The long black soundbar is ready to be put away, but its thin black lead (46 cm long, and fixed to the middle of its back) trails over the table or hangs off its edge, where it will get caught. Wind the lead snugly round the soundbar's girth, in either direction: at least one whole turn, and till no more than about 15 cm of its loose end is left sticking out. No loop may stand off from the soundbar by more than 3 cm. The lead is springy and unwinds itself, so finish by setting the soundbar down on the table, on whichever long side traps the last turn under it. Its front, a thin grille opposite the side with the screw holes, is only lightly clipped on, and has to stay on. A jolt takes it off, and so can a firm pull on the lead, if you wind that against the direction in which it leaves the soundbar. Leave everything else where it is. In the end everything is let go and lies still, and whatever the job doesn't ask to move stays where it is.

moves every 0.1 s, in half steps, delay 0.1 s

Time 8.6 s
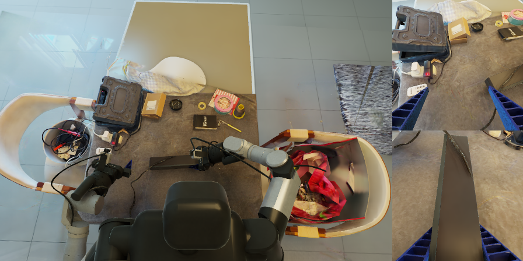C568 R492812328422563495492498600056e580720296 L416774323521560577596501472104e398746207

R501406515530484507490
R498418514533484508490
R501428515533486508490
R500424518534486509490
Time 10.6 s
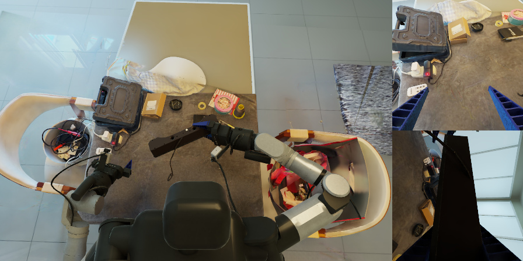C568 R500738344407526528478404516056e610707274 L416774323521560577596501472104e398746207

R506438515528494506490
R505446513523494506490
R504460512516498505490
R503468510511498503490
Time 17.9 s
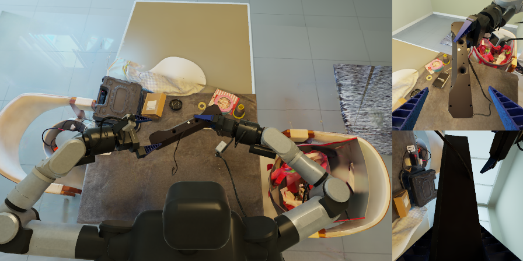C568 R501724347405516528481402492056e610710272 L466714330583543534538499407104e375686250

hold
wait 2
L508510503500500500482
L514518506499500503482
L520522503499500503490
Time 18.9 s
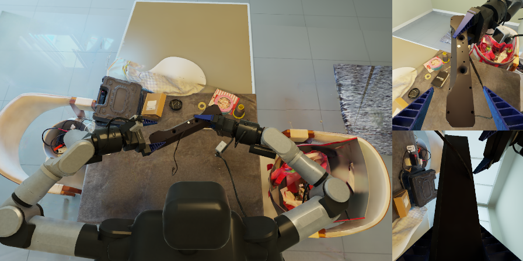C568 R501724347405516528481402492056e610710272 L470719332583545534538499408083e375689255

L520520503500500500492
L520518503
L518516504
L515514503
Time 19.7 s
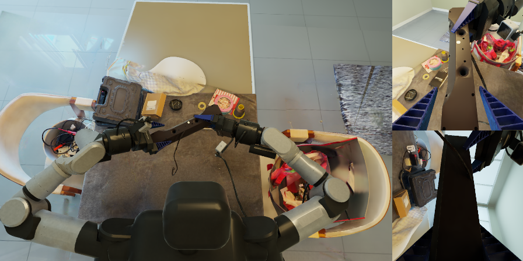C568 R501724347405516528481402492056e610710272 L475726334582546534539499408072e376695260

L512510501
L510508502
L509508500
L508506503
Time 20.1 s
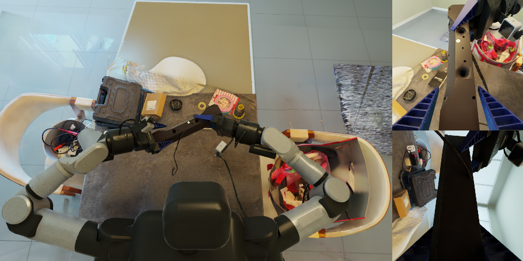C568 R501724347405516528481402492056e610710272 L477728334582546534539499408068e377696261

L507506501
L508506503
L508506503
L507506501
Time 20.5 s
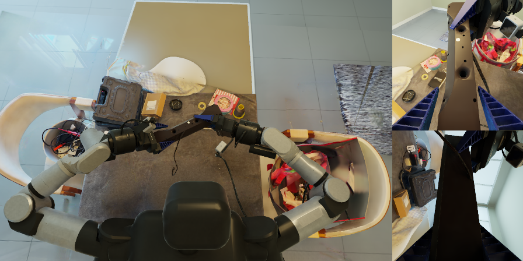C568 R501724347405516528481402492056e610710272 L478730335582546534539499408068e377697262

L505504502
L505504502
L505504502
L506506504
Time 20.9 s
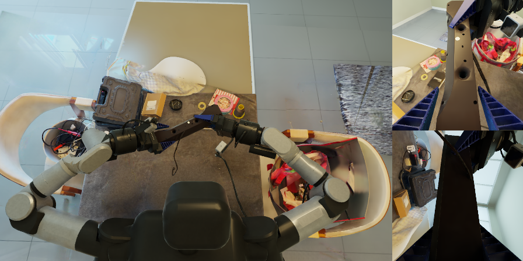C568 R501724347405516528481402492056e610710272 L479731335582546534539499408068e377698263

L508506503
L505504502
L503500501500500500460
L503500501500500500460
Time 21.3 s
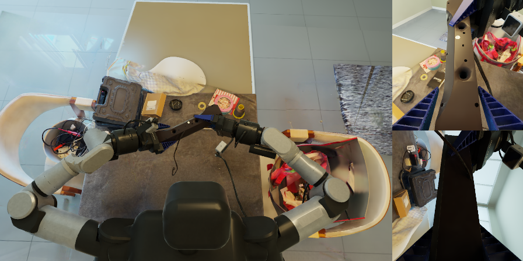C568 R501724347405516528481402492056e610710272 L480732335582546534539499408061e377699264

L503500501502500499460
L501500502503500501460
L501498502503500501460
L501498502500500500460
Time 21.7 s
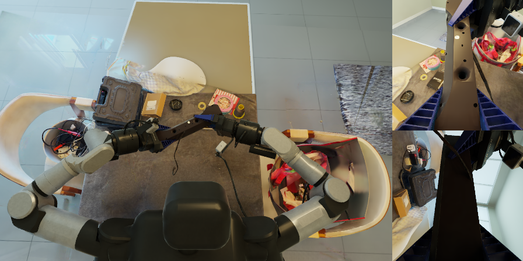C568 R502724348405516528481402492056e610710272 L480732335582546534539499408052e378699264

hold
hold
hold
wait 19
R497500499500500500514
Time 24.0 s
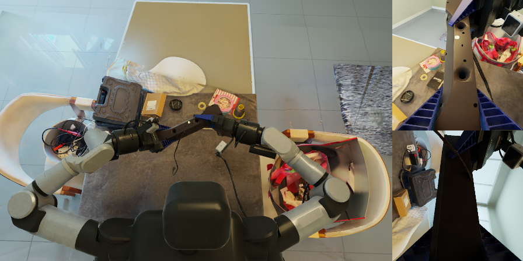C568 R502724348405516528481402492056e610710272 L480732335582546534539499408052e378699264

R497500499500500500511
R499500498500500500509
R505502504
R504504503
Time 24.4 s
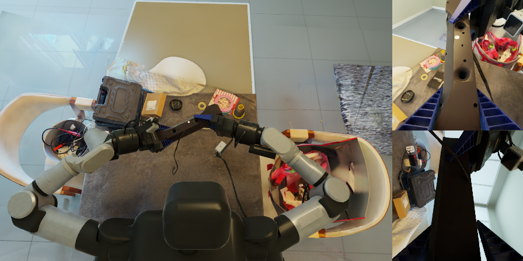C568 R501724347405516527482402493067e610710272 L480732336582546534539499408052e378699264

R502502504
R502502504500500500510
R501502502500500500510
R500500500500500500505
hold
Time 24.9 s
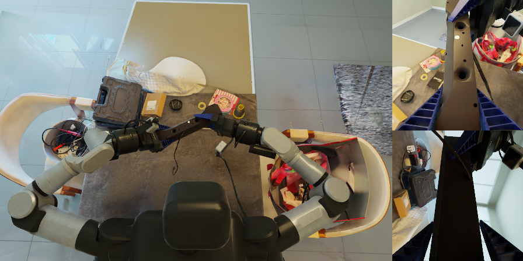C568 R501724347405516528481402493076e610710272 L480732335582546534539499408052e378699264

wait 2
R513498495
R526494493
R547492487
R562490481
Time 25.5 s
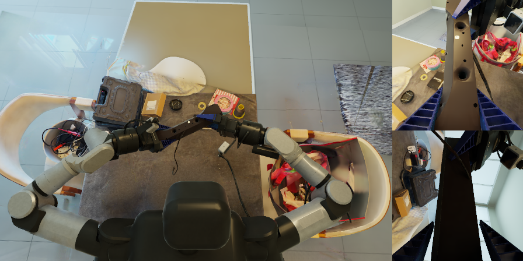C568 R505723346405516527481402493076e611709270 L480732335582546534539499408052e378699264

R544494489
R542502485496502500500
R555510476490502503500
R551510481490502503500
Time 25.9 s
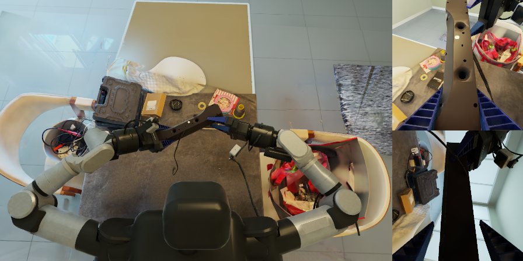C568 R516723342405516527482402495076e615707263 L480732335582546534539499408052e378699264

R519534484480502501500
R494556483468504503500
R481570476463504503500
R479568477464502505500
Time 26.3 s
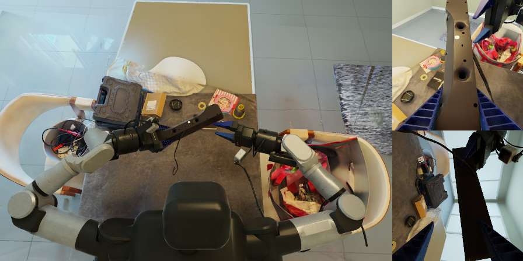C568 R519731339405519527484402513076e617706259 L480732335582546534539499408052e378699264

R479566477464502505500
R480566479466504504500
R486538487481502503500
R486540487479500502495
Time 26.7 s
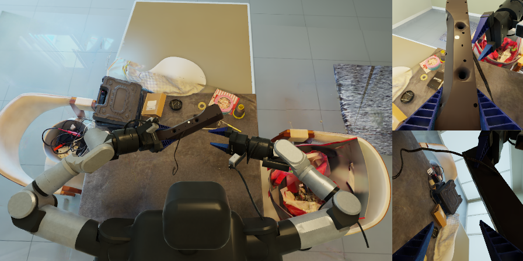C568 R515744334405522524488407536076e616709260 L480732335582546534539499408052e378699264

R483556484469502505495
R480568479464502505500
R480568479465504502500
R481568481465504502500
